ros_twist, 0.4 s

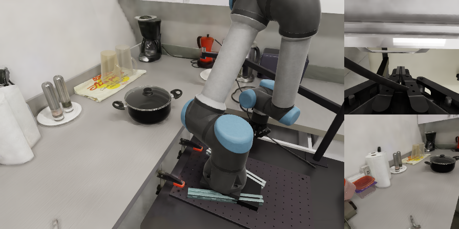R 360 -75 -31, -15 -1 -99, 0 -100 1, 1. Camera -521 -38 675, 74 35 -58, 43 -91 0

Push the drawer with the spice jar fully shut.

twist: {linear: {x: 0.004, y: -0.001, z: -0.049}, angular: {x: 0.01, y: -0.02, z: 0.00}}
gripper: {position: 0.000}
